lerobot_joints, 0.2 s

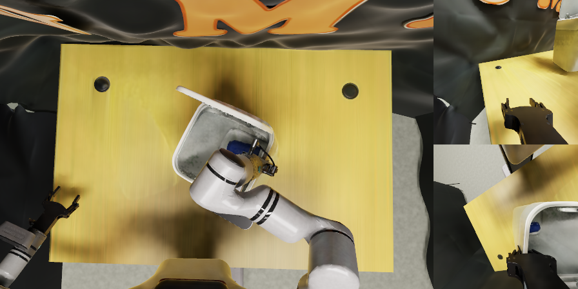R joints -67 -67 26 -62 -71 -108 76, 353 -171 349, 7 -34 -94, 39 87 -29, 11. L joints 15 -112 24 80 106 100 -92, 232 424 112, 75 -31 -59, -39 -92 -1, 64. Camera 351 -59 1134, 5 0 -100, 2 -100 0
{"right_j1.pos": -67.2, "right_j2.pos": -67.1, "right_j3.pos": 26.0, "right_j4.pos": -62.5, "right_j5.pos": -70.7, "right_j6.pos": -107.8, "right_j7.pos": 76.0, "right_grip.pos": 18, "left_j1.pos": 15.2, "left_j2.pos": -112.4, "left_j3.pos": 23.7, "left_j4.pos": 80.2, "left_j5.pos": 106.2, "left_j6.pos": 100.5, "left_j7.pos": -92.0, "left_grip.pos": 100}

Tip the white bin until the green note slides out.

{"right_j1.pos": -66.4, "right_j2.pos": -68.4, "right_j3.pos": 24.9, "right_j4.pos": -62.4, "right_j5.pos": -73.2, "right_j6.pos": -109.3, "right_j7.pos": 68.2, "right_grip.pos": 0, "left_j1.pos": 15.2, "left_j2.pos": -112.4, "left_j3.pos": 23.7, "left_j4.pos": 80.2, "left_j5.pos": 106.2, "left_j6.pos": 100.5, "left_j7.pos": -92.0, "left_grip.pos": 100}
